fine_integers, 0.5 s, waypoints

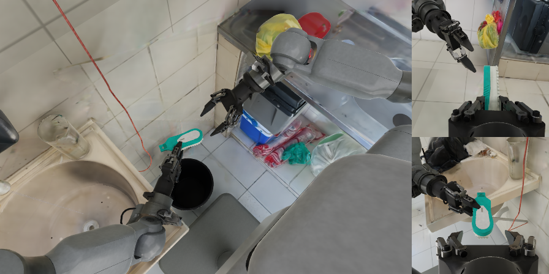R 380 -211 162, 19 77 -61, 92 -36 -18, 79. L 400 -119 123, 48 -87 -14, -17 7 -98, 25. Camera 142 28 871, 28 -27 -92, -70 -72 0
38014,-21065,16227,-20142,-12452,-8298,7919,39997,-11891,12300,-6730,20974,-18761,2515

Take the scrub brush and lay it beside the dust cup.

39433,-15329,12814,-19938,-12451,-8214,7778,40069,-11848,12456,-6735,20928,-18784,0
